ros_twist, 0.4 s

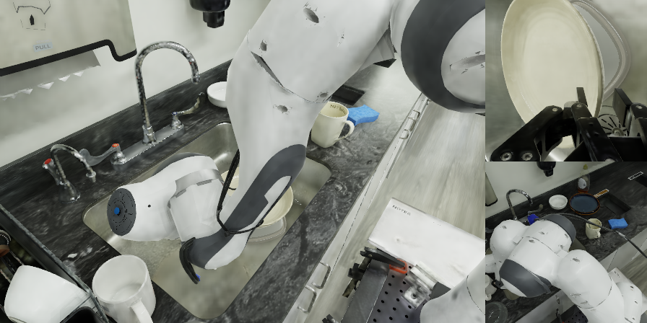R 514 66 -53, -1 -71 -70, -3 70 -71, 33. Camera 205 449 542, 44 -63 -64, -80 -60 5

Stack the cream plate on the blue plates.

twist: {linear: {x: 0.001, y: -0.009, z: -0.010}, angular: {x: 0.00, y: -0.01, z: 0.01}}
gripper: {position: 0.033}
